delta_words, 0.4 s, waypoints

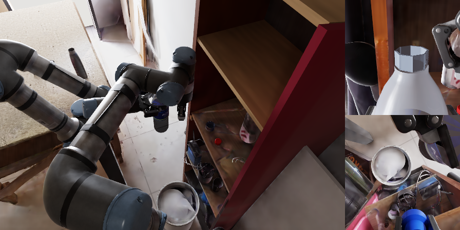R 33 797 602, 0 100 0, 7 0 100, 31. L -47 789 674, 90 27 34, 36 0 -93, 75. Camera 1194, 0 80 60, 100 0 0

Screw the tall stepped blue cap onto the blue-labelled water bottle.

R left 52 up 105 away 39 ccw 21 close 30 L close 40
